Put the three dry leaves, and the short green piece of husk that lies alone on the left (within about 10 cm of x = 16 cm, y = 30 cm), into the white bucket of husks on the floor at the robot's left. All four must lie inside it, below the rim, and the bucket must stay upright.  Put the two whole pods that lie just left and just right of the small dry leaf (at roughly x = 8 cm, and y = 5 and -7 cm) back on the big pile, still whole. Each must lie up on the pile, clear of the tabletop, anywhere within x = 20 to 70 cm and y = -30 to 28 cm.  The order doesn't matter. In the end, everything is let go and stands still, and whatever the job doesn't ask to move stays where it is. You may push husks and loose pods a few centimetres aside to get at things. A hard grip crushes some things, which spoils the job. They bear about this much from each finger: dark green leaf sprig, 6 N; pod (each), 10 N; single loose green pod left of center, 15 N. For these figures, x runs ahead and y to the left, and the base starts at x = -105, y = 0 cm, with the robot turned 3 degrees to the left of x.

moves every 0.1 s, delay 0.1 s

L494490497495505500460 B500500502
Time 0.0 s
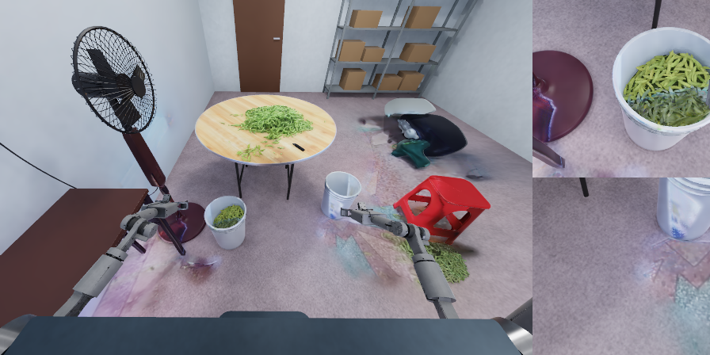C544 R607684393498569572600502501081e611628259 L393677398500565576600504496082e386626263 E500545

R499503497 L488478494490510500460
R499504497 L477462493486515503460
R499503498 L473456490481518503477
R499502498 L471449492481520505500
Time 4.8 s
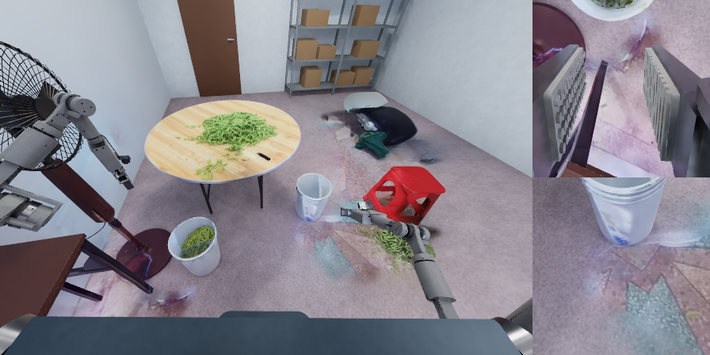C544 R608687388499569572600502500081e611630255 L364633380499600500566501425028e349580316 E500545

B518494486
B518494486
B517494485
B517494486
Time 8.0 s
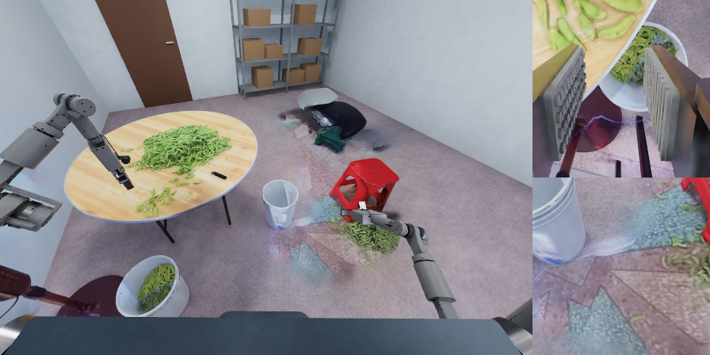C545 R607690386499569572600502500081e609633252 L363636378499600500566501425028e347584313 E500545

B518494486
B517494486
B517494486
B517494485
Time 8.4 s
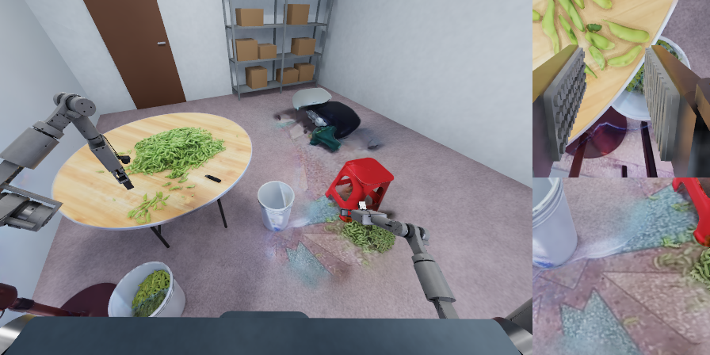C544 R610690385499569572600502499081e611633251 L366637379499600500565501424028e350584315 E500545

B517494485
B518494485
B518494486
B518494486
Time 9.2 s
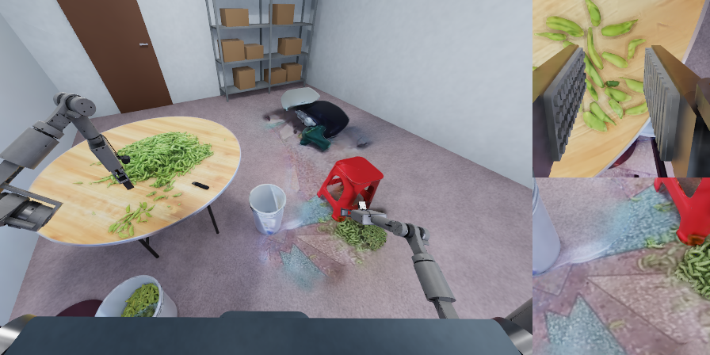C544 R605686389498569572600502501081e608629256 L361632380499600500566501425028e346580316 E500545

B518494486
B518495485
B518495486
B517495486
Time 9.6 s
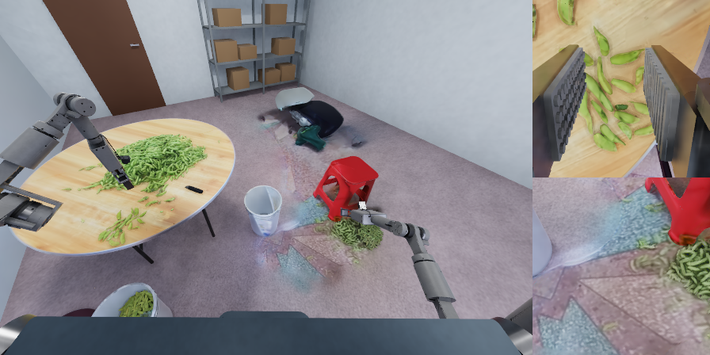C544 R607687387499569572600502499081e608630253 L363633381499600500565501424028e347581317 E500545

B517494486
B517494485
B517494485
B518494485
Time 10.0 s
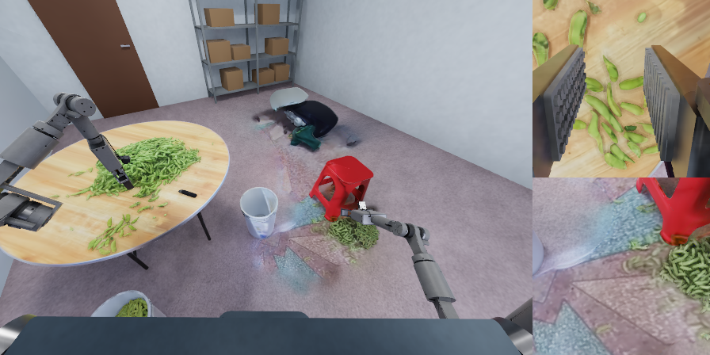C544 R605686384499569572600502499081e606630250 L361633377499600500566501424028e345580313 E500545

B518494486
B513496490
B508497494
hold
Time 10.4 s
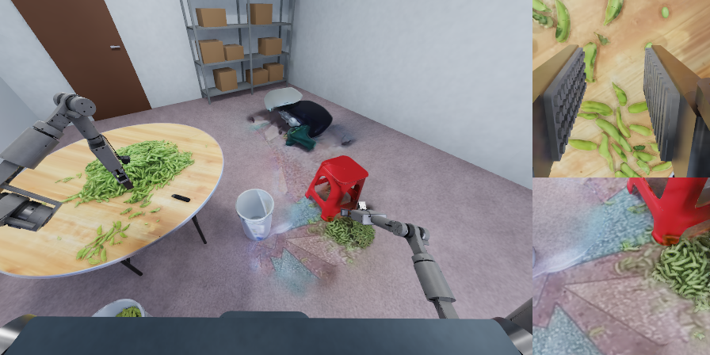C544 R612688384499569572600502499081e614631250 L368634377499600500566501425028e352582312 E500545

hold
hold
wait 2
R500507500e500507500 L500507500e500507501
R500514500e500514500 L500515500e500514501
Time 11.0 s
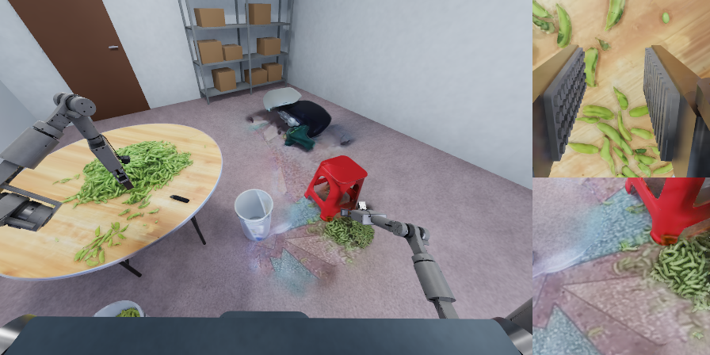C545 R606689383499569572600502500081e608633250 L362635376499600501566501425028e346584312 E500545

R500518499e500518500 L500518500e500517501
R500518499e500518499 L500518500e500517501
R500518500e500518500 L500518500e501517501
R500518500e500518500 L500518500e501518501
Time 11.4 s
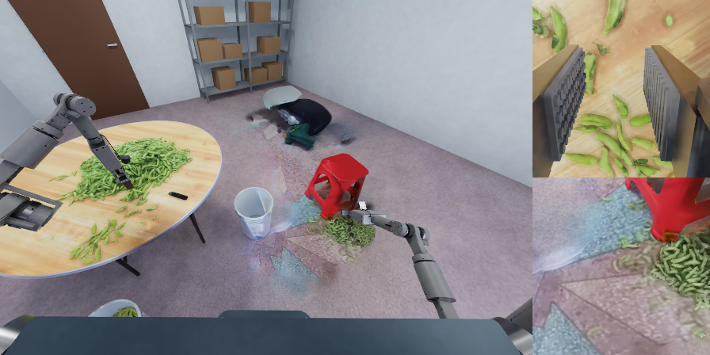C544 R610690385498569572600502501081e613633251 L366636375499600501567501425028e351584311 E500545

R500518500e500518500 L500518500e501517501
R500518500e500518500 L500518500e500517501
R500517500e500518500 L500518500e500517501
R500517500e500518500 L500518500e500517501
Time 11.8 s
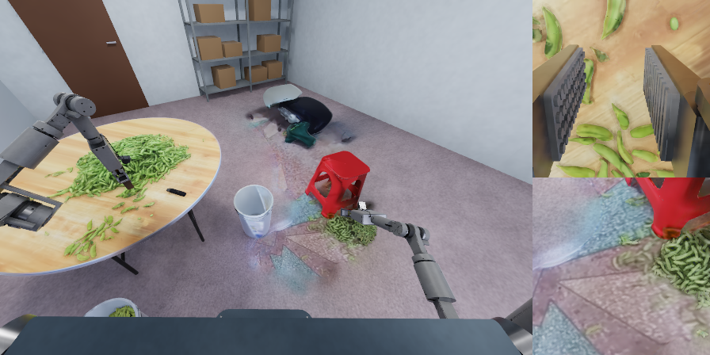C544 R611686382498569572600502501081e614630249 L367633372499600501567501425028e352580308 E500545

R501518500e500518500 L500518500e501517501
R500518500e500518500 L500518500e501517501
R500518500e500518500 L500517500e501517501
R500518500e500518500 L500518500e501517501
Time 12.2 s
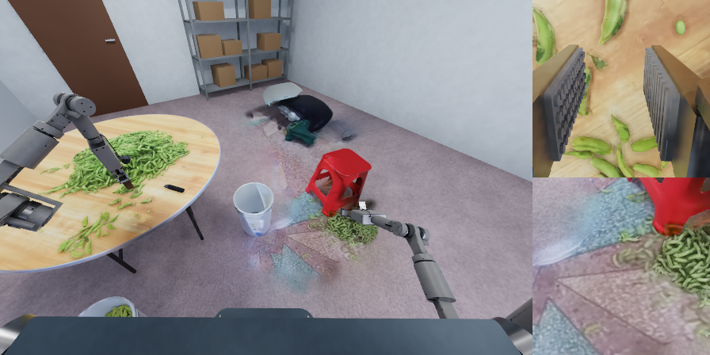C544 R605692388498569572600502501081e609636254 L361639377499600500567501425028e346586313 E500545

R500517500e500518500 L500518500e500517501
R500518500e500518500 L500518500e500517501
R500518501e500518500 L500518500e501517501
R500518500e500518500 L500518500e501517501
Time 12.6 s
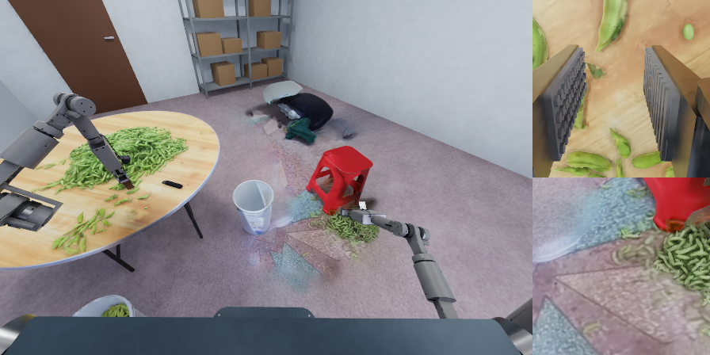C544 R607690385498569572600502501081e611632252 L363636375499600500567501425028e348583310 E500545

R500512500e500512500 L500512500e500511501
R500505500e500506500 L500506500e500505501
R500502500e500503500 L500503500e500503501
R500503500e500504500 L500503500e500503501
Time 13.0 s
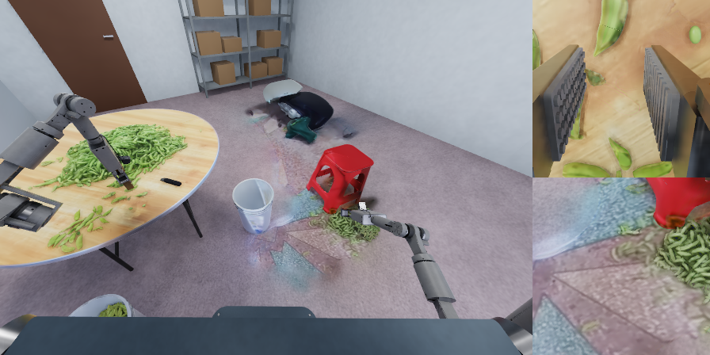C544 R606686384498569572600502501081e610629251 L362632372499600500567501426028e347580308 E500545

R500503500e501505500 L501503500e500503502
R500503500e501506500 L500503500e499503502
R500503500e500505500 L500503500e500503501
R500503500e500504500 L500502500e500502501
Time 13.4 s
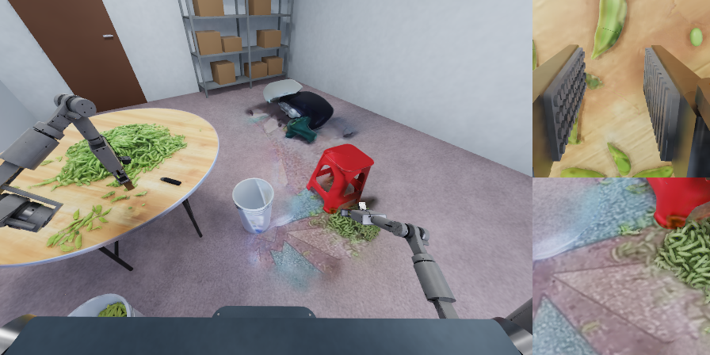C545 R607691385498569572600502501081e611634252 L363638375500600500567501425028e348585310 E500545

R500503500e500505500 L500503500e500503501
R500502500e501506500 L500503500e500503501
R500503500e500504500 L500503500e500503501
R500503500e500503500 L500502500e500502501
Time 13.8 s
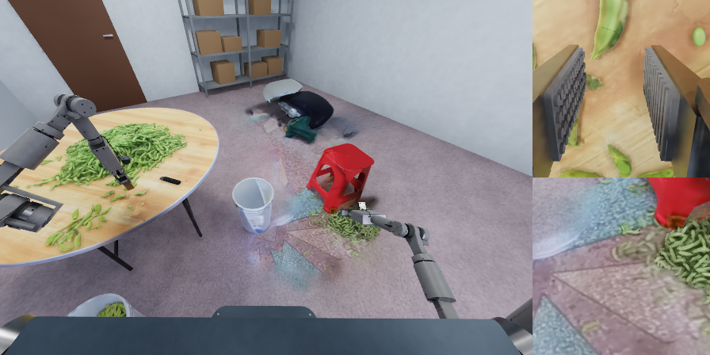C545 R607691385498569572600502501081e611634252 L363638375499600500567501426028e348585310 E500545

R500503500e500504500 L500503500e500503501
R500502500e500505500 L500503500e500503501
R500502500e501506500 L500503500e499503502
R500502500e501504500 L500502500e500502501
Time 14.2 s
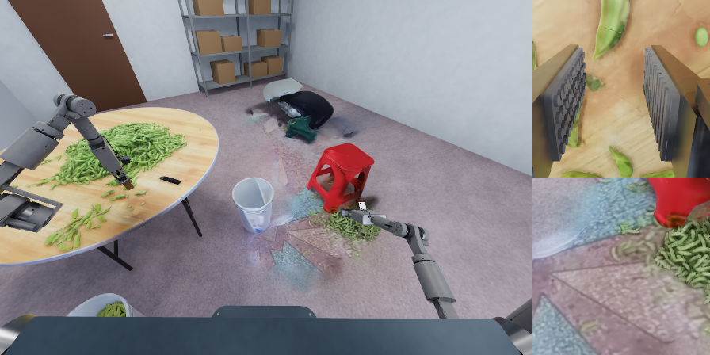C545 R606691385498569572600502501081e611634252 L363638375499600500567501425028e348585311 E500545

Re500502500 Le500500501
Re500502500 Le500500501
Re500502500 Le500500501
Re500502500 Le500500501
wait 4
L507509508499503500500
L514517515499505500500
L512521512
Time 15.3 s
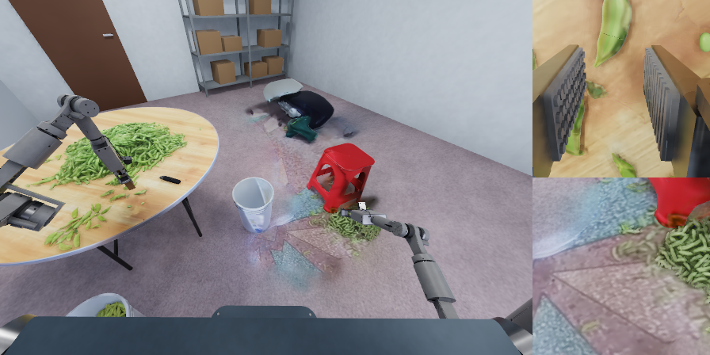C545 R607691385498569572600502501081e611634251 L365640378499600500564500423028e350585312 E500545

L507523507
L503518502
L501512499
L500506500
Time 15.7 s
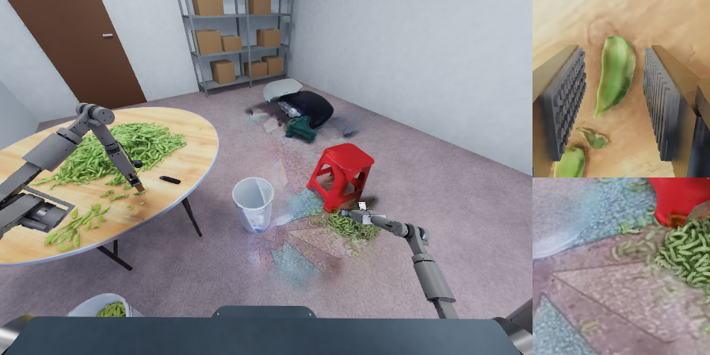C545 R607691385498569572600502501081e611634252 L367647380500600500563500423028e353587313 E500545

L500502500
hold
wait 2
L500508499
L499514499
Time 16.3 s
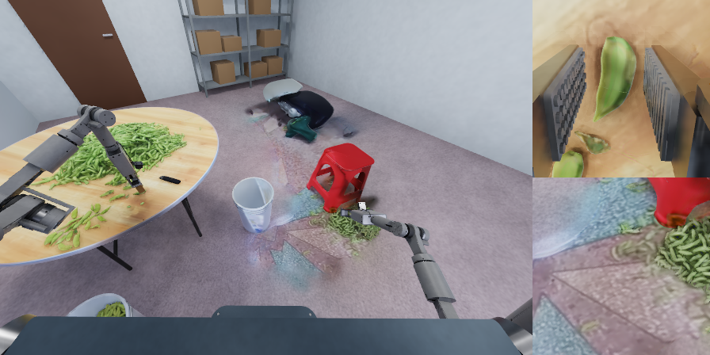C545 R607691385498569572600502501081e611634252 L367648380500600500563501423028e353588312 E500545

L499513498
L500509499
L501504500500500500485
L500501500500500500485
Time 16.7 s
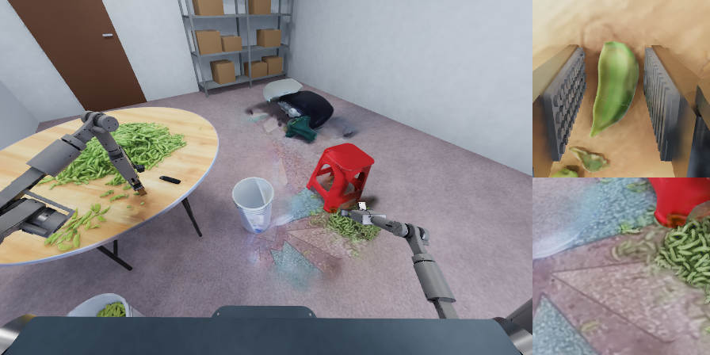C545 R607691385498569572600502501081e611634252 L367652380500600500563500423027e353589311 E500545

L500500500500500500489
hold
hold
hold
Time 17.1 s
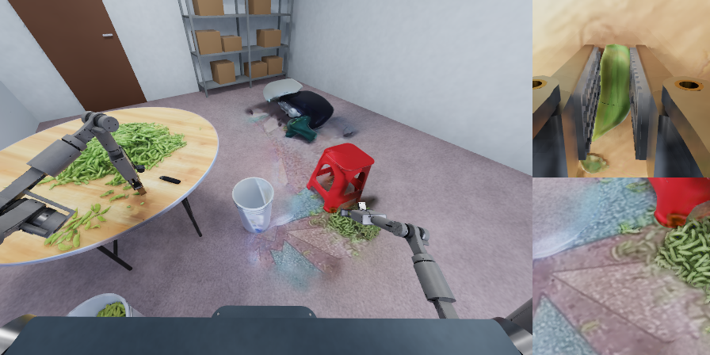C545 R607691385498569572600502501081e611634252 L367652380500600500563500423014e353589311 E500545

L500494500
L500487500
L500479500
L500473501
L500475502
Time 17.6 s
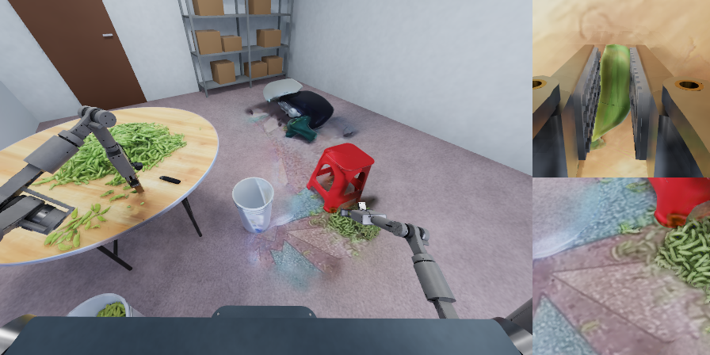C545 R607691385498569572600502501081e611634252 L367645379499600499563500423014e352587313 E500545

L500479501
L500488501
L501497501
hold
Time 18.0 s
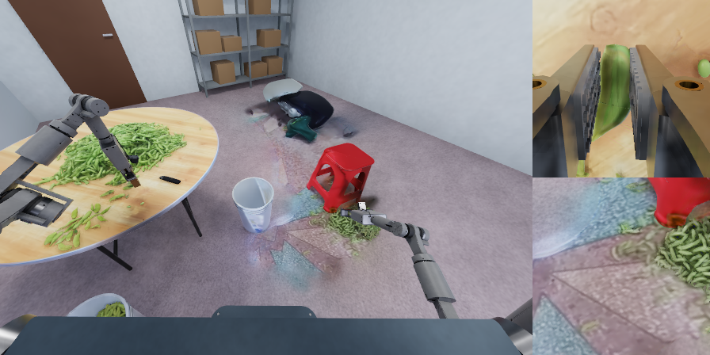C545 R607691385498569572600502501081e611634251 L367639379499600500563500423014e352584314 E500545

hold
L494489503502493498500
L489479505505487495500
L471480513508479493500
L455486520511473492500
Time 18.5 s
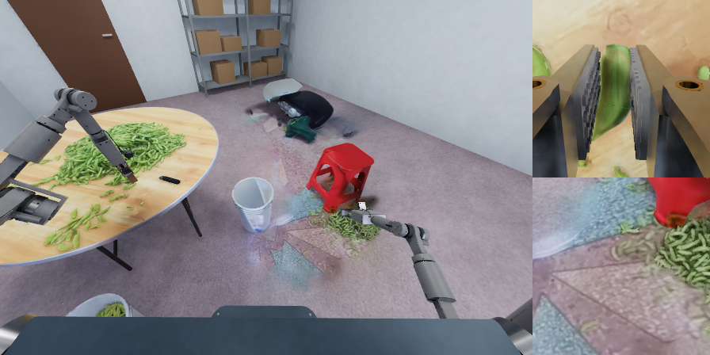C545 R607691385498569572600502501081e611634251 L364634382504600505574501432014e349583312 E500545

L447491521512470493500
L446493521513470493500
L446494521514470495500
L445495520514470497500
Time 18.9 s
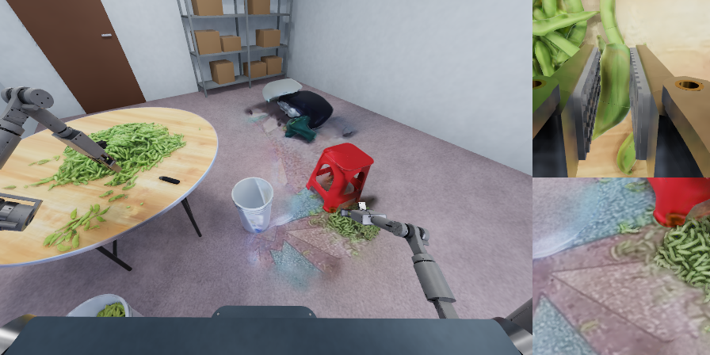C545 R607691385498569572600502501081e611634252 L342629392508596527596501471014e340583304 E500545

L446496520514470499500
L446495520514470500500
L450498522513472501500
L454502524512474503500
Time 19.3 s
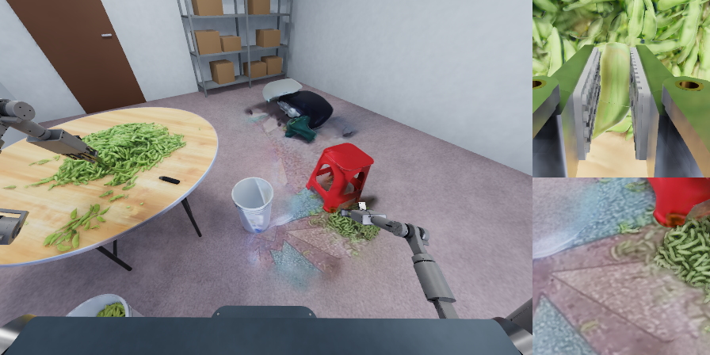C545 R606691385498569572600502501081e611634252 L315626403488586550597501522014e337586298 E500545

L465506522507485502500
L474508519502495501500
L477507520
L480509522
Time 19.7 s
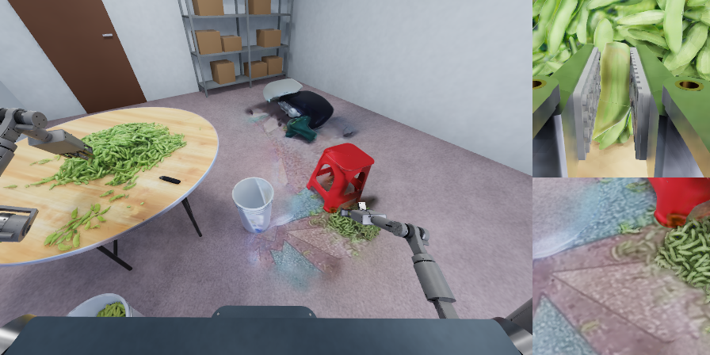C545 R607691385498569572600502501081e611634252 L304629410479582553593501536014e339587301 E500545

L482509522
L484509520
L492505512
L499501504
